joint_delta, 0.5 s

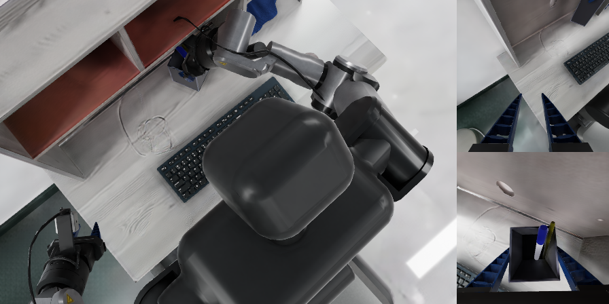R joints -29 -32 19 -99 148 -75 97, 474 -158 136, 46 21 -86, 42 -91 0, 80. L joints 30 57 20 -130 -103 -56 -62, 284 320 199, 51 -36 -79, -57 -82 0, 38. Camera 48 69 1246, 14 -12 -98, -66 -75 0

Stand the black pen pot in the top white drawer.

R678320437334307556356459 L500500500500500500500501
